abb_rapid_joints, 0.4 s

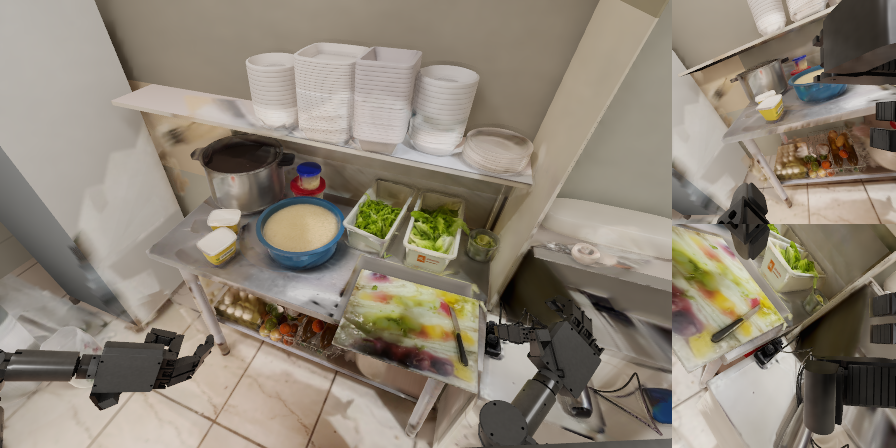R joints -107 91 -131 86 70 97 133, 423 -457 235, 72 15 -68, -16 99 5, 123, tips -60 -29 152, -102 -168 146, -79 -190 142, -6 -90 64. L joints -89 -73 -125 74 -69 -108 4, 437 390 193, 80 33 -50, 32 -94 -11, 129, tips -62 47 147, -95 192 126, -74 219 119, -11 105 32. Torso joints 353. Base. Head 0 43. Camera 54 -2 898, 75 -3 -67, -4 -100 0
T_ROB_R: MoveAbsJ [-106.6,90.6,-131.4,86.2,70.4,97.5,133.3], vmax, fine, tool0;
T_ROB_R: g_MoveTo 123.3;
T_ROB_R: Set_thumb [-60.3,-28.8,151.8];
T_ROB_R: Set_index [-102.1,-168.5,146.1];
T_ROB_R: Set_middle [-78.5,-190.0,142.0];
T_ROB_R: Set_ring [-5.5,-89.8,63.8];
T_ROB_L: MoveAbsJ [-88.8,-73.0,-124.6,74.1,-69.4,-108.0,3.7], vmax, fine, tool0;
T_ROB_L: g_MoveTo 129.0;
T_ROB_L: Set_thumb [-61.6,47.1,146.7];
T_ROB_L: Set_index [-94.7,191.9,126.1];
T_ROB_L: Set_middle [-73.6,218.6,119.1];
T_ROB_L: Set_ring [-11.1,104.9,32.4];
Set_torso [353.0];
Set_base [0.0,0.0,0.0];
Set_head [0.0,42.9];

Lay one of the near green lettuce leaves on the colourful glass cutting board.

T_ROB_R: g_MoveTo 123.0;
T_ROB_R: Set_thumb [-60.3,-28.3,151.8];
Set_base [20.0,-4.3,1.8];
